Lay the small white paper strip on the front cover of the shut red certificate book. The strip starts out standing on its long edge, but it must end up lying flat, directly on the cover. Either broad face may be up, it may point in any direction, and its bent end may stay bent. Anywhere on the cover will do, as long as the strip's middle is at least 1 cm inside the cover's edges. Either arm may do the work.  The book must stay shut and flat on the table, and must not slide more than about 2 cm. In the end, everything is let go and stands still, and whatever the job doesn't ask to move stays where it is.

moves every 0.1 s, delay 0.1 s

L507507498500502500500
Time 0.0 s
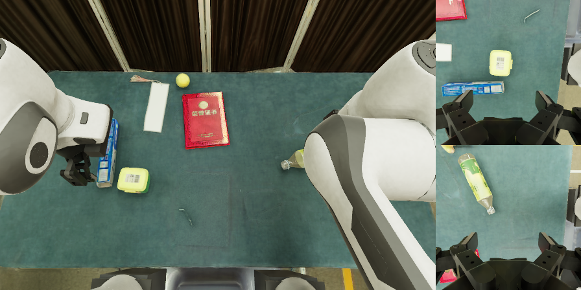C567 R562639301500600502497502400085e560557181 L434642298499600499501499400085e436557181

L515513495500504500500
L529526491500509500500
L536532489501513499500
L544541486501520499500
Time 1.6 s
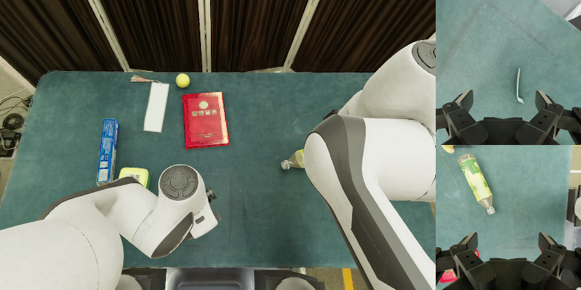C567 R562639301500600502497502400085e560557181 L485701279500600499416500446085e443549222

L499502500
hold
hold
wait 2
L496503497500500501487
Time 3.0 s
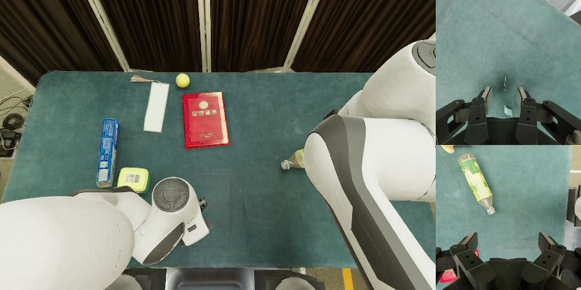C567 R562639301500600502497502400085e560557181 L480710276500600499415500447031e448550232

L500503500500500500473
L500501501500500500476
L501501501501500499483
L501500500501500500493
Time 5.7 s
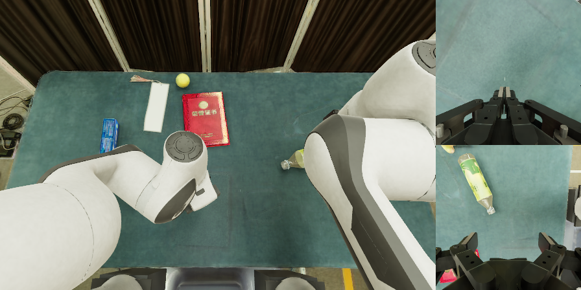C567 R562639301500600502497502400085e560557181 L482695295493600495415491447001e444550230

L510496567491500516499
L510498566490500516499
L509502565491500517499
L510503565491500517499
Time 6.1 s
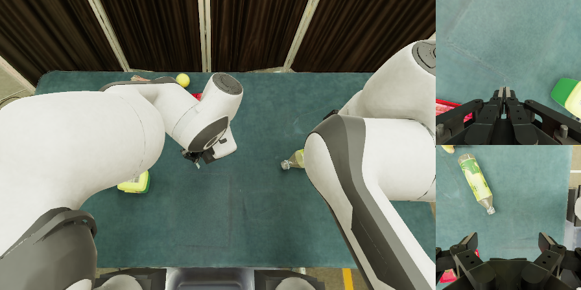C567 R562639301500600502497502400085e560557181 L485694321472594481420466451001e453560254

L510508561492500514499
L509512556493499512499
L507516545495500508499
L506518536496500507499
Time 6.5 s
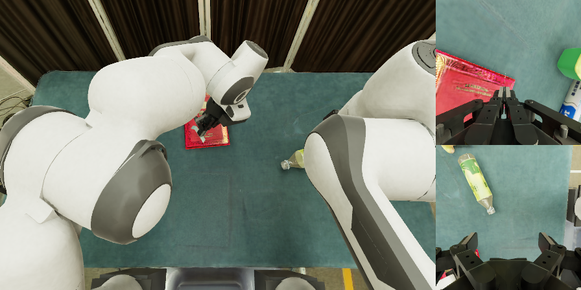C567 R562639301500600502497502400085e560557181 L488698344455585471428447455001e463580275

L505518524498500504499
L502517517
L501513509
L499510505
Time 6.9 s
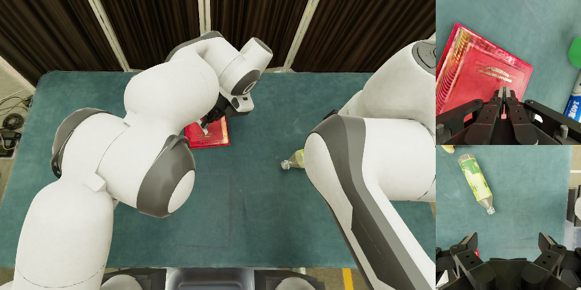C567 R562639301500600502497502400085e560557181 L490705353451582469431442457001e468594283

L500507503
L500505502
L500502502
hold
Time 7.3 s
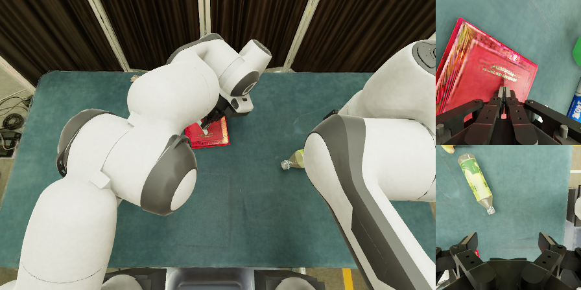C567 R562639301500600502497502400085e560557181 L490708354452582469431442457001e468596284

hold
hold
L500500501500500500514
L501499501500500500508
L502496502500500500510
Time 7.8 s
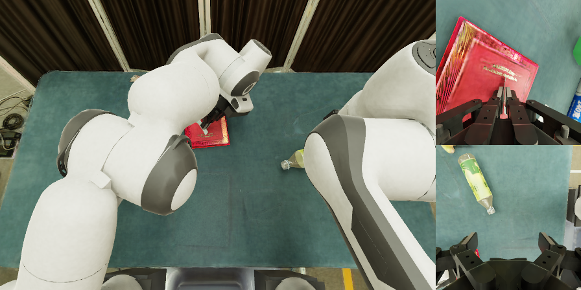C567 R562639301500600502497502400085e560557181 L490708354451582469431442457008e468596284

L503493501
L505487502500500500519
L506482503500500500516
L507473503500500500540
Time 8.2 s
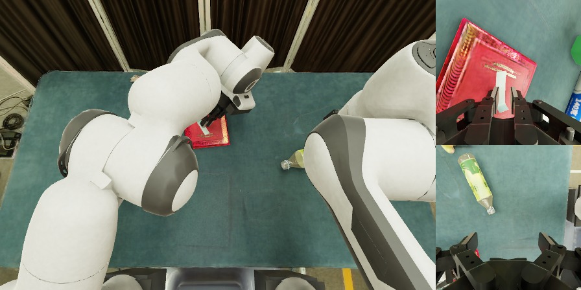C567 R562639301500600502497502400085e560557181 L491704355451582470431443457021e469596283

L507467503499500500536
L506468501499500499540
L504471501499500499540
L502482500499499500534
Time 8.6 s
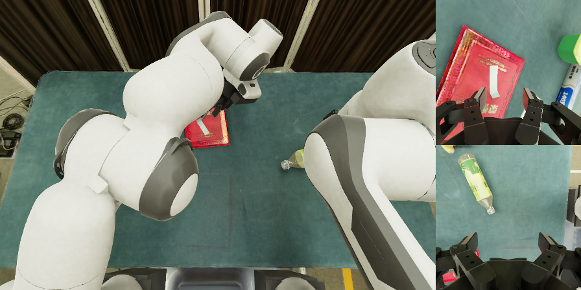C567 R562639301500600502497502400085e560557181 L494692357451582470430443457055e469593282

L501488499499499500526
L501496499500500500517
L501500499500500500509
L500500499
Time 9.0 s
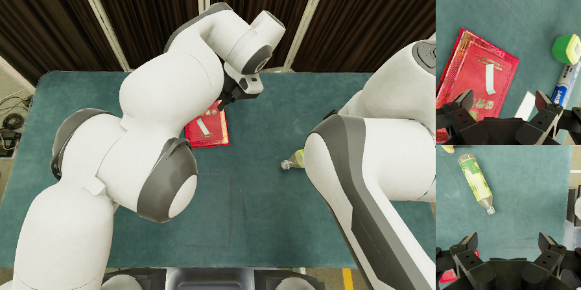C567 R562639301500600502497502400085e560557181 L494687357451582469430442457084e469592281

hold
hold
hold
hold
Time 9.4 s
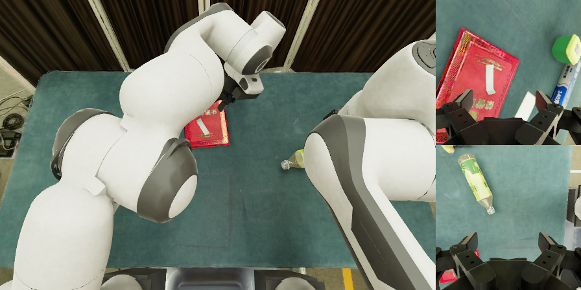C567 R562639301500600502497502400085e560557181 L494687357451582469431442457085e469592281

hold
hold
hold
hold
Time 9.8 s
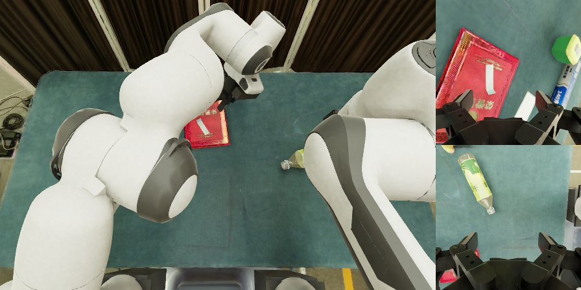C567 R562639301500600502497502400085e560557181 L494687357451582469431442457085e469592281

hold
hold
hold
hold
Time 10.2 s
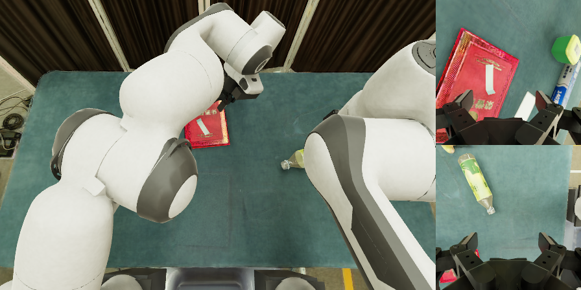C567 R562639301500600502497502400085e560557181 L494687357451582469431442457085e469592281

done
